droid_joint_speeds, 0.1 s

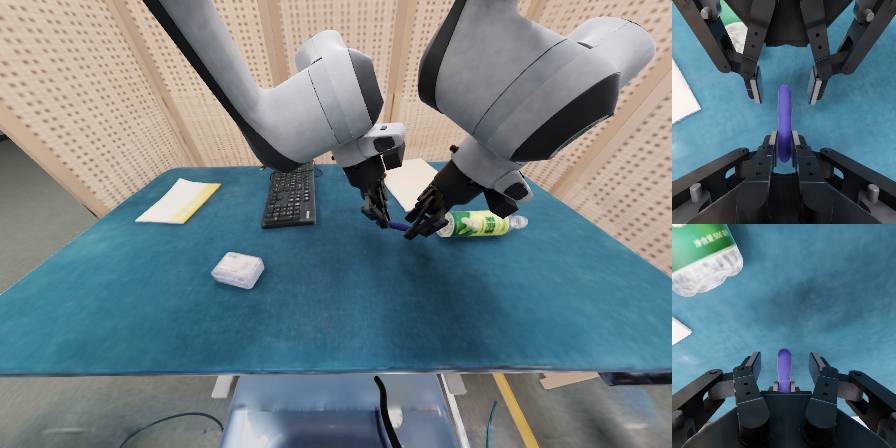R joints 14 13 -3 -144 63 154 12, 461 -133 68, 10 41 -91, -97 25 0, 51. L joints -17 25 -13 -125 -40 149 65, 477 -74 70, -10 -41 -91, -97 24 0, 13. Camera 124 -1 371, 73 8 -67, 8 -100 -2

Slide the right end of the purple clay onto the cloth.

[0.01, 0.00, 0.01, -0.01, 0.04, 0.04, 0.00, 0.45, 0.00, 0.00, 0.00, 0.00, 0.00, 0.00, 0.00, 1.00]
